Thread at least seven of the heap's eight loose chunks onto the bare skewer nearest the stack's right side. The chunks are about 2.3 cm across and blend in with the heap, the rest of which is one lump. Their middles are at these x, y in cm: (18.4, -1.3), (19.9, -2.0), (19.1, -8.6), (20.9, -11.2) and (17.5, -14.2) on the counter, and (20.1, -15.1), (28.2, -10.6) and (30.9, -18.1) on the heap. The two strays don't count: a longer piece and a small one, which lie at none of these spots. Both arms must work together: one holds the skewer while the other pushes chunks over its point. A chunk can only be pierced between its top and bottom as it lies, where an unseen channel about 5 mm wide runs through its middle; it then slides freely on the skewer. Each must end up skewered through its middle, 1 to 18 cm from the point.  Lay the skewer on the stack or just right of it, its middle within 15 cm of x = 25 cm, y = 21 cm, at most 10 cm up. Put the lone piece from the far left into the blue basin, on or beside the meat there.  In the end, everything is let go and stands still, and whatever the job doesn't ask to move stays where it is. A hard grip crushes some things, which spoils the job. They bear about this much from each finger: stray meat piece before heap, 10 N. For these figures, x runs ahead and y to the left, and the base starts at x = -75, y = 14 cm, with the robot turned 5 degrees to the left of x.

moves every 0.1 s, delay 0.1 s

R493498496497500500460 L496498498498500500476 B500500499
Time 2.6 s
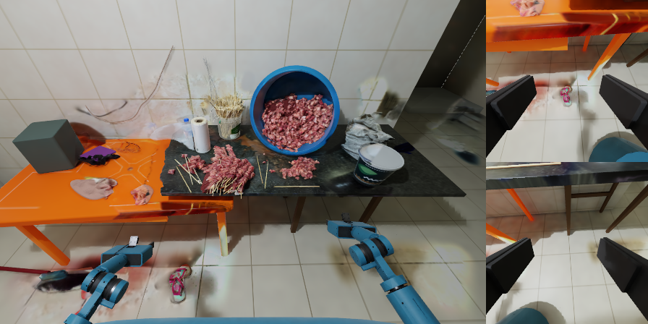C540 R604698385501569572600503497072e610656255 L398711366500569573600500501072e392659236 E500539

R488502488494501500460 L491493499496500500476
R476498483490501500470e503497509 L485489497492500500487
R466495477486501500486e503494517 L480486496490500500500
R461492474485501500495 L474482495487501500500
R458492471483502501500 L470479494484501501500
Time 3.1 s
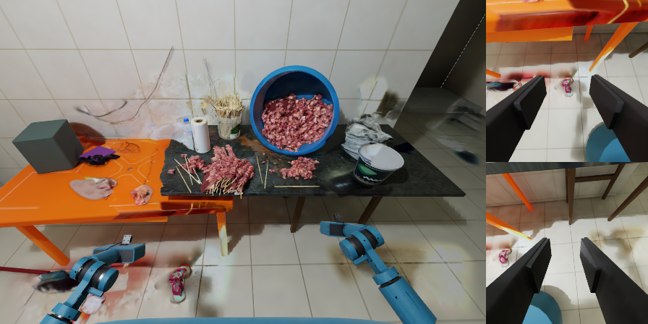C540 R592695377502580560600502493032e608654261 L391708362500580561600499500049e383657242 E500539

R453490472483501501500 L466475494483500501500
R452490473483501501500e474489529 L466475494483500500500
R453491471483502501500e475487528 L466476493483501500500
R454489472483501500500 L464475493482501501500
R453489472483501501500 L466476494483500501500
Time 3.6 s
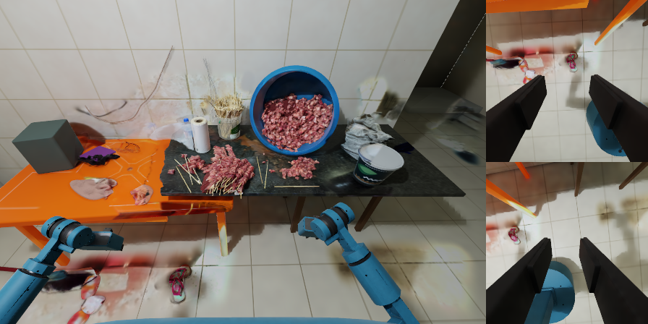C540 R567688362502595532599502489030e593649275 L375698355501596529600499498048e365647262 E500539

R453489472483502501500 L468477495485500501500
R458491474484501501500e476482522 L474481496488500501500
R465492477486501501500e486484520 L480485497490499500500
R478495484491500500500 L485488499493499500500
R485498489494500500500 L490491500496500500500
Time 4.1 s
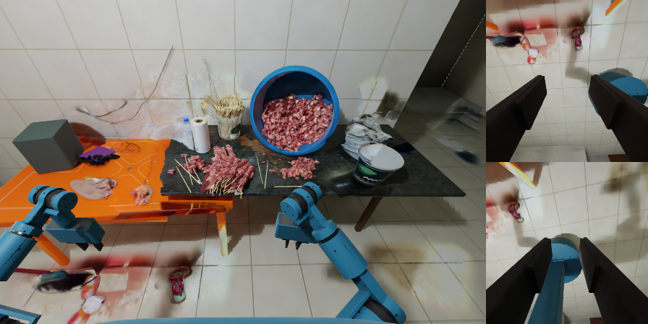C540 R545682349500600505599501485030e578641286 L362690351500600503600500497048e357636277 E500539

R494501493496500499500 L494495501
R499501497e506498504 L497497502
R501503497e508500503 L499498502
R503504497 L499498502
R502503497 L499498502
